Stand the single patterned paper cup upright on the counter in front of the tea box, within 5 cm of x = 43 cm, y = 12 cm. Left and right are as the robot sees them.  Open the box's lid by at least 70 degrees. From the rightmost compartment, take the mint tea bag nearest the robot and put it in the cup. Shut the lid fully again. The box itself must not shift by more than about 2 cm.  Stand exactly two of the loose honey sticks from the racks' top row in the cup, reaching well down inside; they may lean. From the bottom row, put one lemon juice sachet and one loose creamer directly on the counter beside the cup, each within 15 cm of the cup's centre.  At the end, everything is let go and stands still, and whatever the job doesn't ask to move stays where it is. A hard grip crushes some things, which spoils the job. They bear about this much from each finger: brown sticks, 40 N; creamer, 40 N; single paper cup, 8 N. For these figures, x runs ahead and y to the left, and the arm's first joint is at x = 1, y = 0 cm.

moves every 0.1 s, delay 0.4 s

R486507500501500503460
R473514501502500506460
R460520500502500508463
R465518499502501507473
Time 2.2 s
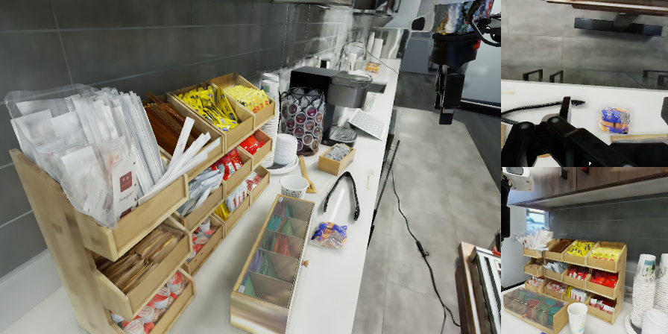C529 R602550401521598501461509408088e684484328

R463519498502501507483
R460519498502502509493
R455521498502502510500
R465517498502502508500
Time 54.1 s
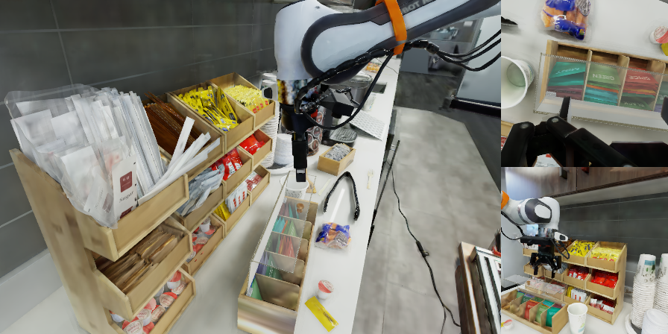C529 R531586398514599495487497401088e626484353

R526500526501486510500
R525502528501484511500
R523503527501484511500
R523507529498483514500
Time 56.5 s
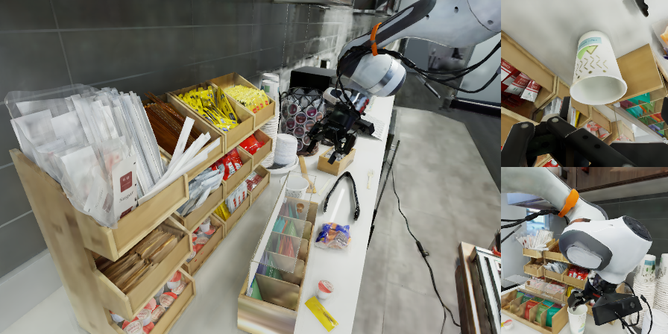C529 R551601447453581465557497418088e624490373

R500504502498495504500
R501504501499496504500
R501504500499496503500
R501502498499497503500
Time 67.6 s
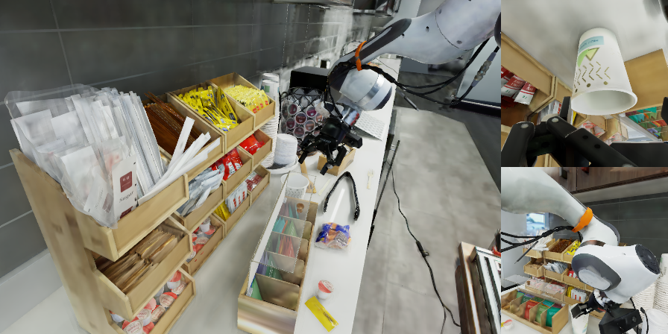C529 R546612446450576458563498422088e618497381

R482525501503500502500
R482523501503501503500
R484520501503500503500
R486519502503500503500
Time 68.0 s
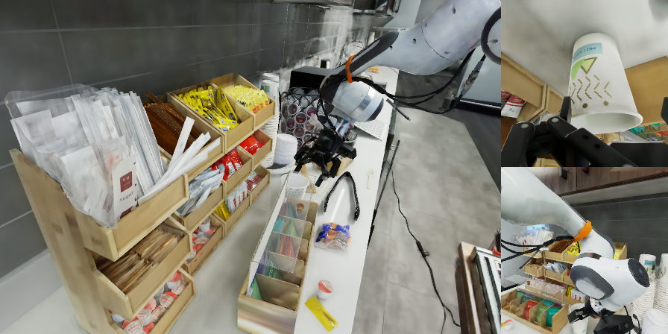C529 R542620442452575456564496423088e614501382

R488518503503500503500
R488517504503501503500
R488518504503501503500
R490515504503501502500
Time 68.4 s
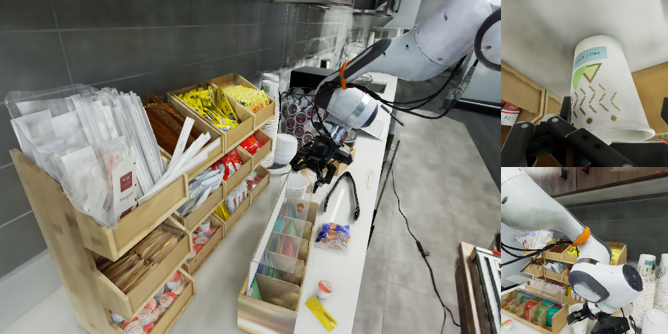C529 R539624440452575455564496423088e612502382

R490515504503501502500
R490515504503501502500
R490514505503501503500
R492513505503501503500
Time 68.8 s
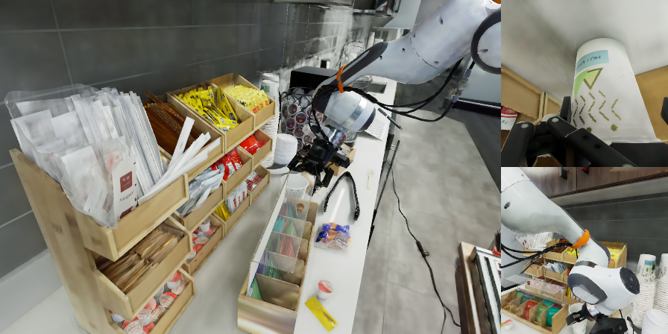C529 R537626439451575455564496423088e611503382

R493511506503500503500
R493510507503500503500
R493510507503500502500
R494510507503501502500
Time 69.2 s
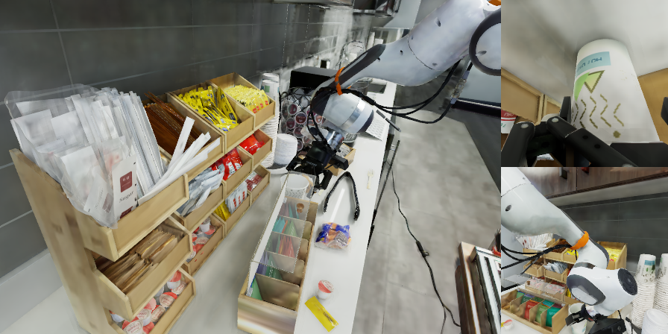C529 R537628438452575456564496423088e610504382

R495509505502501502500
R497507503
R498503502
hold
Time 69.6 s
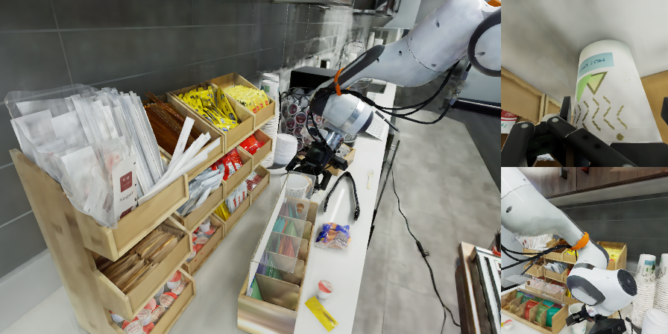C529 R536629438451575456564497423088e609505383

R500498501
R500497501
R501498500
R501498499
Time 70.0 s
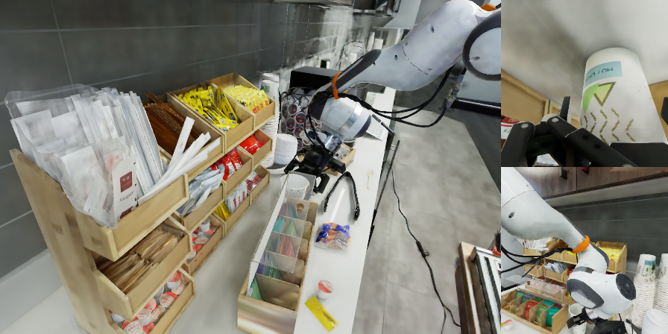C529 R535631439450576458564499423088e608506383

R501498498
R501498498
R501498498
R501498498
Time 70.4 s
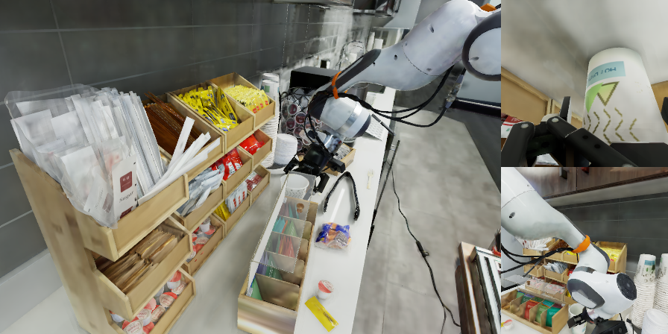C529 R535631440449575458564500423088e608506383

R501498498
R501498498
R501498499
R501498499
R501499499
R501499498
R501499498
R501500498500500500491
R502500498500500500491
R501500499500500500493
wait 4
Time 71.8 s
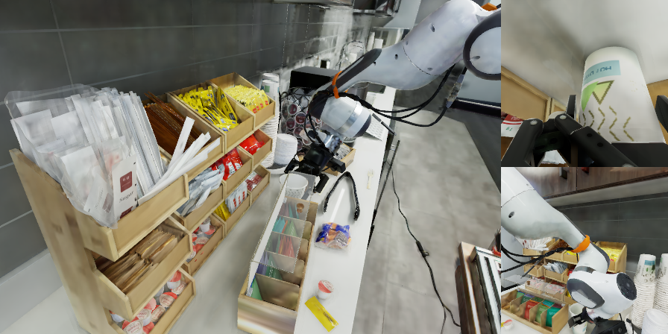C529 R535631440449575458564500423078e609506383

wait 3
R500498500
R500495500
R500493500
R501491500
R501489500
R502488499
R503487499
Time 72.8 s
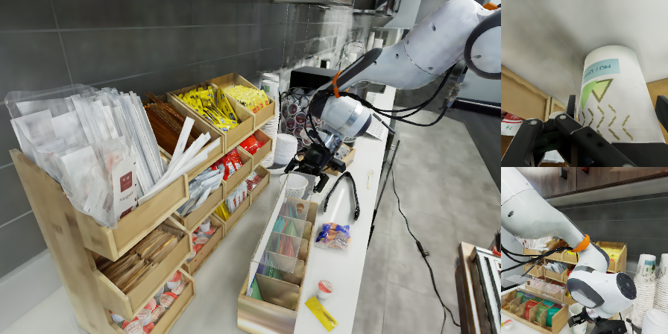C529 R534630439449575458564500423079e609505383

R504486499
R504484498
R504482498499500497500
R504482498498500497500
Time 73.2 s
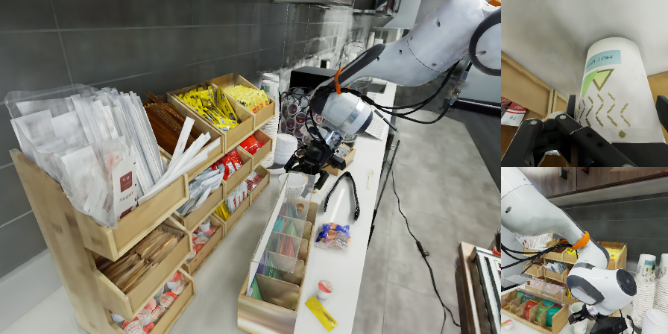C529 R534627440448575459563502423079e610504383

R504483498498500497500
R504487497498500497500
R505490496498500497500
R505494496498500497500
